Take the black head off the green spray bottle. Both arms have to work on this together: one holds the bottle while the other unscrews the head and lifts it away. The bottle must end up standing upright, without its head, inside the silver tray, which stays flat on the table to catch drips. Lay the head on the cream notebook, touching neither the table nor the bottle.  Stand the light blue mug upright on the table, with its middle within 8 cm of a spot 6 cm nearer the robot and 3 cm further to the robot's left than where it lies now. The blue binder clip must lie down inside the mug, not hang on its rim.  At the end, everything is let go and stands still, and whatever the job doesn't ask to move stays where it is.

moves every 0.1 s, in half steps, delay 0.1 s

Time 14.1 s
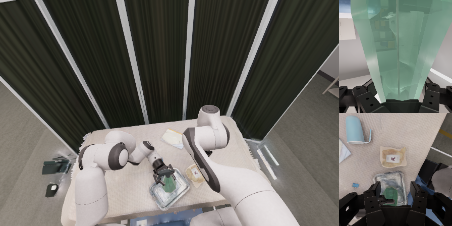C547 R533690348499600495548496412053e551615233 L490736322554488417584500555062e420645322

hold
R475500491500504500500
R450500480500506500500
R431500469500506500500
R434500465500508500500
R441500470500510502500
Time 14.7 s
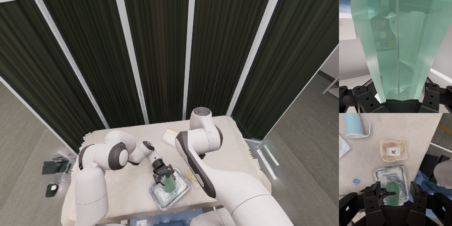C547 R522689343499600494543495410053e551615231 L490736322554488417584500554062e420645322

R439500472500508502500
R437500470500508500500
R434500467500508500500
R456500478
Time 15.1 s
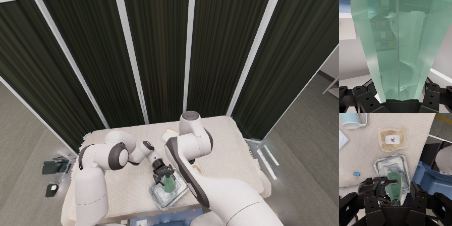C547 R508689337498600494538495408053e551616229 L490736322554488417584500554062e420645322

R460502481502506500500
R450502478500510500500
R430502467500508500500
R454502480
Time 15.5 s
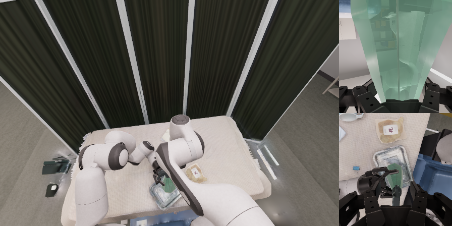C547 R497689332498600494533495406053e550617228 L490736322554487417584501554062e420645322

R464510485500506500500
R456520482500508502500
R456520480
R475530487
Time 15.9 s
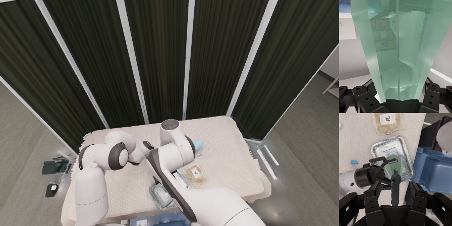C547 R489692328498600494530495405053e550616228 L490736322554488417584501554062e420645322

R491534495500504500500
R489536495
R490530497
R496522499
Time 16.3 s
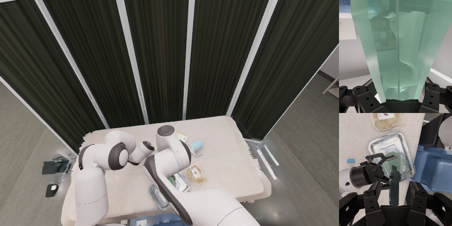C547 R487698327498600494529495404053e549616229 L490736322554488417584501554062e420645322

R500524500
R498520500
R498514500
R498514500
